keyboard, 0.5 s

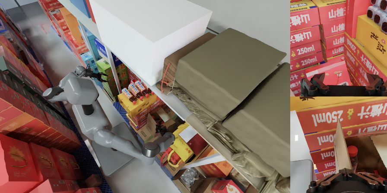R 111 1368 526, -32 69 65, 90 1 43, 0. L -429 1151 995, 80 57 17, 21 -1 -98, 89. Camera 1795, 0 84 55, 100 0 0

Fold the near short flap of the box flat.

R> d15 f11 w21
